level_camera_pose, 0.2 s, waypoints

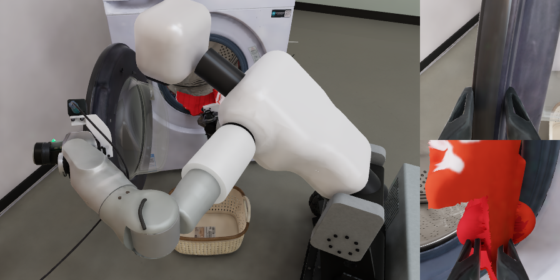R -10 659 952, -13 22 97, 20 96 -19, 9. L -263 416 511, -26 32 91, 97 9 25, 18. Camera 1028, 0 65 76, 100 0 0
R497665488487522597520596481009 L434604378474532591597509525018

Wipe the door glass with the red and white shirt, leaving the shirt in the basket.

R497660485487523596520596480000 L434604378474533591597509525013
